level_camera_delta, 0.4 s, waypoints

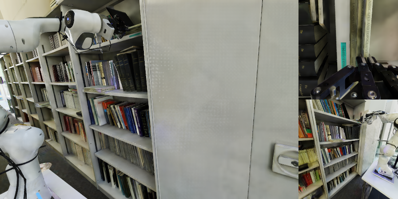R -107 -224 937, 62 -2 78, -1 -100 -1, 7. Camera 621, -2 22 97, 100 9 0

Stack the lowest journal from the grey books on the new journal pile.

R517498516501501500493
